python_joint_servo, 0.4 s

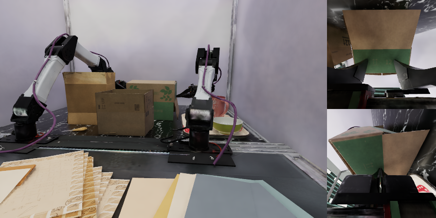R joints -10 145 123 -77 -73 -8, 453 -221 115, 13 95 -28, -5 -28 -96, 0. L joints -11 129 106 -52 51 -108, 448 64 139, 1 -80 -60, 100 0 3, 85. Camera -557 -257 250, 97 12 -20, 12 -99 0
right.servo_j([-0.177, 2.524, 2.141, -1.349, -1.279, -0.139])
right.gripper.move(0.000)
left.servo_j([-0.188, 2.245, 1.847, -0.913, 0.899, -1.880])
left.gripper.move(0.085)

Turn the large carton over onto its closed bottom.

right.servo_j([-0.105, 2.411, 2.252, -1.272, -1.322, -0.206])
left.servo_j([-0.181, 2.186, 1.829, -0.662, 1.017, -1.767])
left.gripper.move(0.086)
